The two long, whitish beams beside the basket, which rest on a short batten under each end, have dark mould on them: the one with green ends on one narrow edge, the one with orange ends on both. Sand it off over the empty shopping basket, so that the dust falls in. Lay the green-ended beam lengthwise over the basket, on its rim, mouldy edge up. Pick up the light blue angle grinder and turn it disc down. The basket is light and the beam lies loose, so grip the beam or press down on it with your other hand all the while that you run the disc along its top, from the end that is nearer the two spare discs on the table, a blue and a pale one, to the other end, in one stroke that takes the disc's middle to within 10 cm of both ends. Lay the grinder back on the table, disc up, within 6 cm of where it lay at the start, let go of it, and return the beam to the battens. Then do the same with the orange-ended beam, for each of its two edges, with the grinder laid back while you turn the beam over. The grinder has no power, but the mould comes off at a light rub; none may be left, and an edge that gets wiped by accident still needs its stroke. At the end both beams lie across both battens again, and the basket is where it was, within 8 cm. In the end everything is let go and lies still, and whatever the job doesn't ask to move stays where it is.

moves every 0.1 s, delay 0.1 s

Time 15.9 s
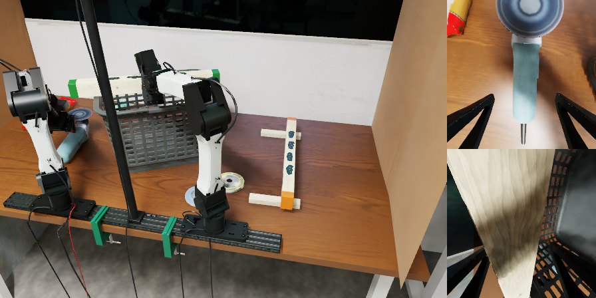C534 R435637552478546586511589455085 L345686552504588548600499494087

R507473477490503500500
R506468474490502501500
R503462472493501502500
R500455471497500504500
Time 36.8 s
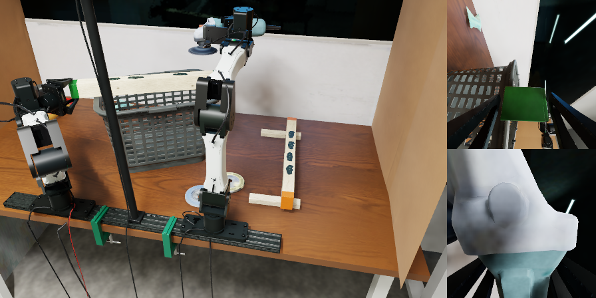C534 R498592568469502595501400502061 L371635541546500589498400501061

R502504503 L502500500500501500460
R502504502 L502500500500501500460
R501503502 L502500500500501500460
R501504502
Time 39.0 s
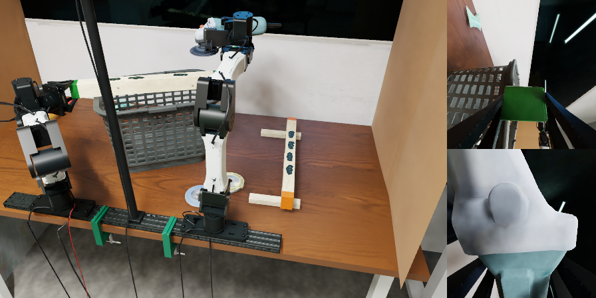C534 R499594570469494595499400494061 L371635541546500589498400501053

R501548493495499502490
R500535490497499500490
R499531491496499499490
R498536493494499499490
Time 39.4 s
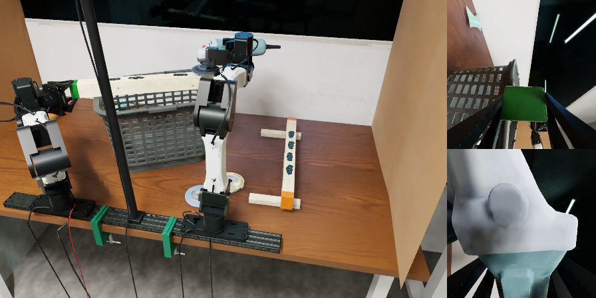C534 R500611571470500595500400500061 L371635541546500589498400501053

R498535493494499499490
R498538494492498498490
R493539493491499498490
R488538493491499498490
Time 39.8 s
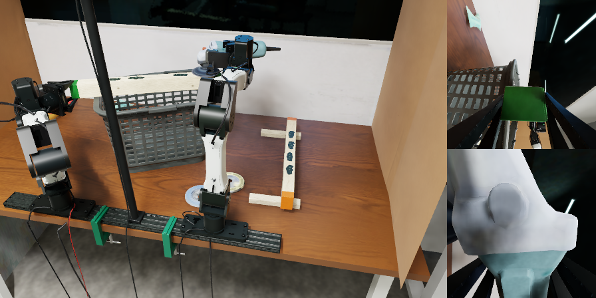C534 R500612571470499595500400499061 L371635541546500589498400501053

R476539490491499497490
R463539488491498497490
R449539487491496496490
R439540487491494496490
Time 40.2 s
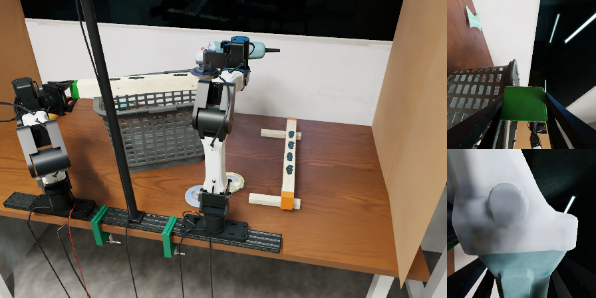C534 R497612570474499597500400499061 L371635541546500589498400501053

R437540486490494495490
R441541486490496494490
R447541486490498494490
R451541486491499493490
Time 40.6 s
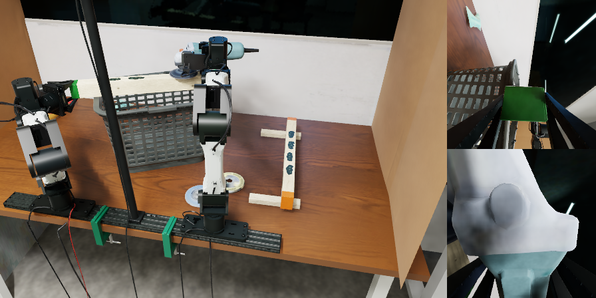C534 R478612567470499595499400499062 L371635541546500589498400501053

R452542486491500493490
R451542486491499492490
R450543486491499491490
R450543486491499490490
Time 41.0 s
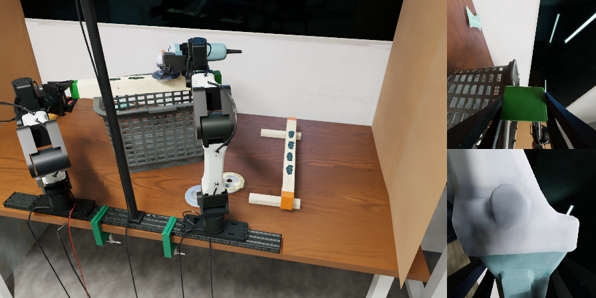C534 R463612564470499595499400499062 L371635541546500589498400501053

R450544486491499490490
R449544486491498489490
R449544487492498488490
R447545489492498488490
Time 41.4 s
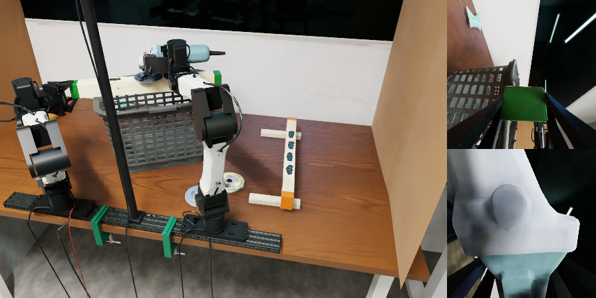C534 R449612559471499596498400499062 L371635541546500589498400501053

R445545491492498487490
R444546494492497487490
R443545496492497486490
R442546495492497485490
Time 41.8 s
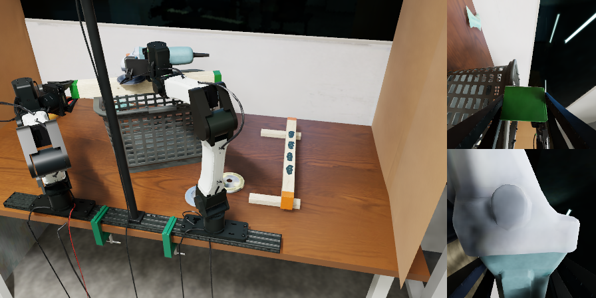C534 R435612554471499596498400498062 L371635541546500589498400501053

R441546494493497485490
R440546493493497484490
R440547493493497484490
R441547493494497483490
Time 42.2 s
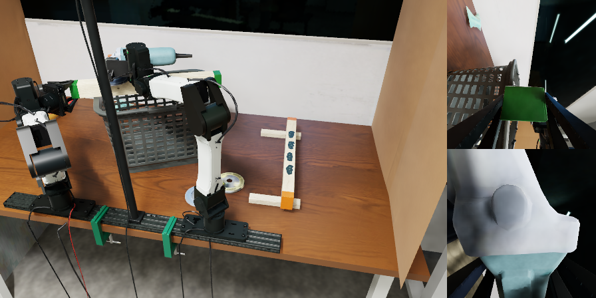C534 R420612552471499596498400498062 L371635541546500589498400501053

R447547493494497483490
R452547493494497483490
R461547495494497483490
R467547496494497482490
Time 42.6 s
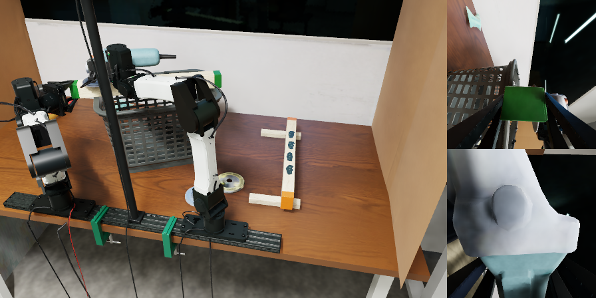C534 R408612550471498596498400497062 L371635541546500589498400501053

R476535496495497486490
R481523496497497490490
R487510495499497494490
R490497494500496497490
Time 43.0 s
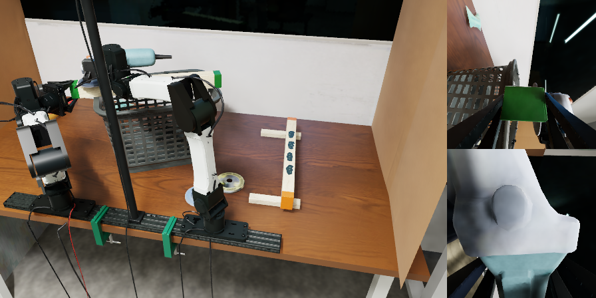C534 R405612549472498596497400497062 L371635541546500589498400501053

R495484494501496499490
R500471494502496501490
R502463494502496502490
R504455495503497503490
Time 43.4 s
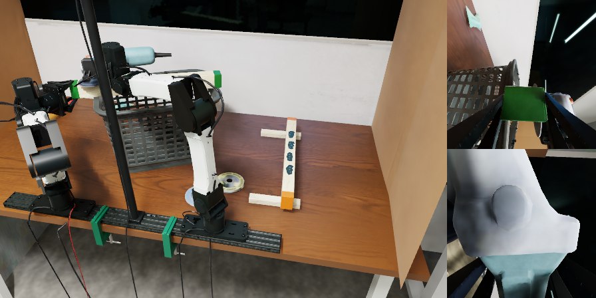C534 R405611549471501596494400499062 L371635541546500589498400501053

R505454495504497504490
R505456495505498505490
R504469496504498504490
R503482497502498502490
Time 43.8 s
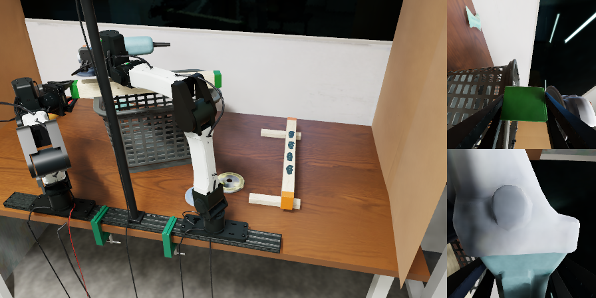C534 R405601548469498595496400497062 L371635541546500589498400501053

R503490498
R503491498
R503489498
R503488498502499502490
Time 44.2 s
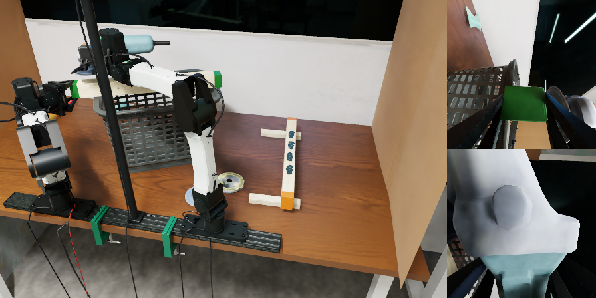C534 R405601548469499595496400498062 L371635541546500589498400501053

R503488498
R503488498
R503489498
R502492498
